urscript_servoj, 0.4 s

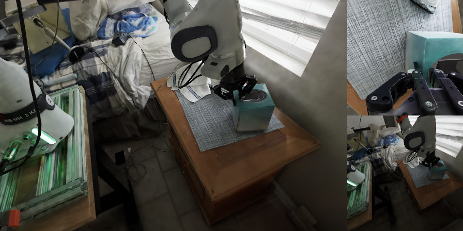R joints -5 38 -9 -120 11 173 96, 611 -169 382, 24 -12 -96, 86 -43 27, 18. Camera 280 -503 815, 18 65 -74, 91 -39 -12
servoj([-0.0821, 0.6687, -0.1509, -2.0896, 0.1895, 3.0193, 1.6771])
rq_move(204)

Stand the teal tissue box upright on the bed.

servoj([-0.0043, 0.5922, -0.2001, -2.2325, 0.2145, 3.2179, 1.6918])
rq_move(205)
